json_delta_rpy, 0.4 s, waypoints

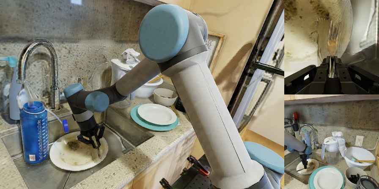R 559 139 89, -26 -27 -93, -27 -90 34, 10. Camera 36 528 666, 57 -72 -41, -72 -67 18

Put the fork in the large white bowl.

{"arm": {"position": {"x": -40.8, "y": -78.1, "z": 113.9}, "rotation": {"roll": 9.1, "pitch": -9.7, "yaw": -15.6}, "grip": 0.00}}
